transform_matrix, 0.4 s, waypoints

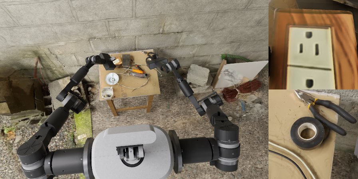R 722 -209 91, 70 17 -69, 24 -97 1, 78. L 760 92 36, 34 -60 -73, -91 -42 -8, 69. Camera -30 -16 1351, 37 -2 -93, -8 -100 -1
right matrix: 0.671 0.238 0.702 0.722 0.172 -0.971 0.165 -0.209 0.721 0.010 -0.693 0.091; gripper: 0.078
left matrix: 0.256 -0.907 0.335 0.760 -0.684 -0.415 -0.599 0.092 0.683 -0.076 -0.727 0.036; gripper: 0.069

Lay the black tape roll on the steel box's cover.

right matrix: 0.697 0.018 0.717 0.760 0.014 -1.000 0.012 -0.188 0.717 0.002 -0.697 0.047
left matrix: 0.257 -0.907 0.333 0.750 -0.689 -0.414 -0.595 0.110 0.677 -0.077 -0.732 0.083; gripper: 0.055
